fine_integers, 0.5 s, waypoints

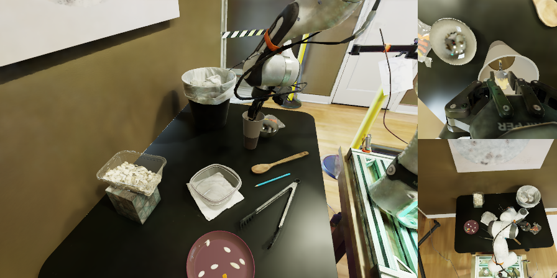R 498 -234 154, 18 -6 -98, 17 98 -3, 32. Camera 364 560 628, 33 -73 -60, -92 -39 -3
49769,-23412,15365,2492,29415,-690,3242

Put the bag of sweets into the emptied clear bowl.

46395,-33492,21365,6620,29347,-187,4190
